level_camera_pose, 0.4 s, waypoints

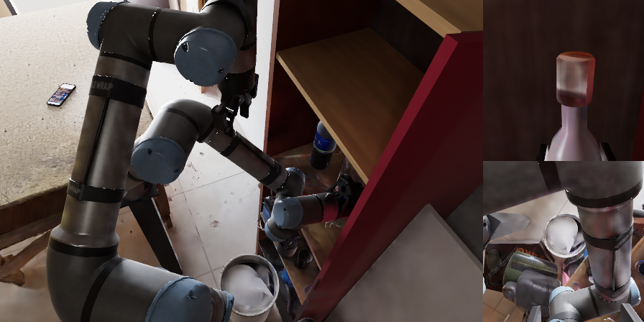R -13 547 519, 0 100 1, 53 -1 85, 64. L 388 839 498, 92 27 30, 31 0 -95, 43. Camera 1194, 0 80 60, 100 0 0
R497637380500600501553499585064 L597710374592527530531500405043

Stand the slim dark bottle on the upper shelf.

L597709375592527530532500405080
